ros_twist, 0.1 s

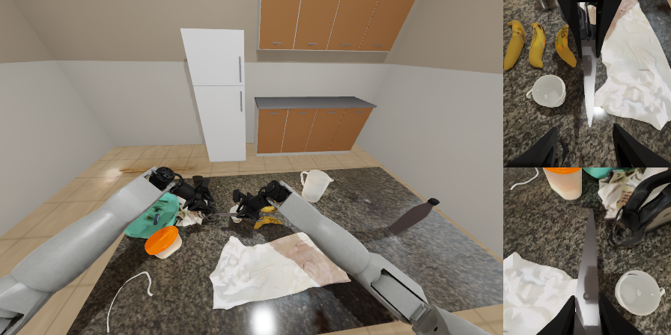R 499 97 190, 2 71 -71, 100 -3 0, 22. L 514 216 238, -6 -70 -72, -100 7 1, 48. Base. Camera 154 59 743, 77 -3 -64, -3 -100 1

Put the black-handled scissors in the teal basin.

right_twist: {linear: {x: 0.000, y: 0.000, z: 0.000}, angular: {x: 0.00, y: 0.00, z: 0.00}}
right_gripper: {position: 0.015}
left_twist: {linear: {x: -0.007, y: -0.027, z: -0.002}, angular: {x: -0.01, y: -0.02, z: -0.02}}
left_gripper: {position: 0.048}
cmd_vel: {linear: {x: 0.000, y: 0.000}, angular: {z: 0.00}}
